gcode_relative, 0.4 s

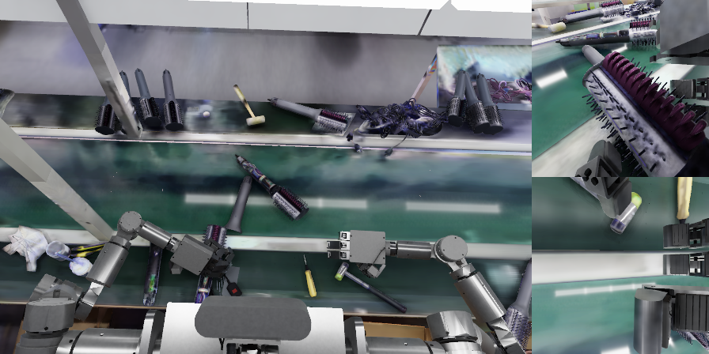R 316 -298 109, 7 -3 -100, -57 -82 -2, 47, tips -59 -63 139, -70 -116 136, -46 -136 136, -6 -90 64. L 336 169 58, 61 -5 -79, -10 -99 -2, 79, tips -57 68 138, -81 169 130, -46 169 130, -11 105 33. Camera -14 -9 1227, 48 -1 -87, 3 -100 2

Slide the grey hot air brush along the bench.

T1 G91 G1 X0.0 Y0.0 Z0.0 A0.0 B0.0 C0.0 S49.6
T2 G91 G1 X-1.7 Y-2.6 Z-1.4 A-0.1 B0.3 C0.0 S50.0
T2 M100 (thumb) 1.0 -0.2 -0.2
